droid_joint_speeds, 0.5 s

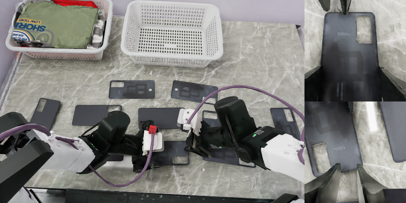R joints 30 78 29 -5 -35 -36, 205 -98 39, 14 74 -65, 98 -21 -3, 25. L joints -44 102 27 42 41 23, 185 -12 19, 0 -91 -41, -100 0 1, 76. Camera 9 12 702, 46 0 -89, 1 -100 0

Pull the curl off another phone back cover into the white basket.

[0.01, 0.00, 0.00, 0.01, 0.00, 0.00, 0.73, 0.00, 0.00, 0.00, 0.00, 0.00, 0.00, 0.26]
